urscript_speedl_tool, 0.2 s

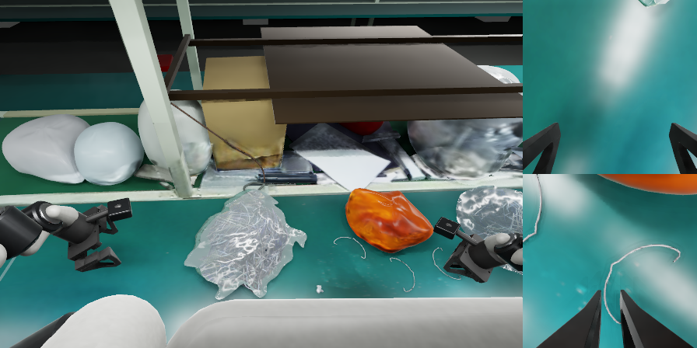R 489 640 296, -17 97 19, 74 -1 68, 15. L -345 554 304, 28 95 14, 43 0 -90, 89. Base. Camera 672, 0 71 70, 100 0 0

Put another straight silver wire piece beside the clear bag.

speedl(in_tool([-0.009, -0.012, 0.055, 0.03, 0.01, 0.01]), a=5) # right
rq_move(212) # right
speedl(in_tool([0.000, 0.000, 0.000, 0.00, 0.00, 0.00]), a=5) # left
rq_move(3) # left
set_base([0.000, 0.000, 0.00])
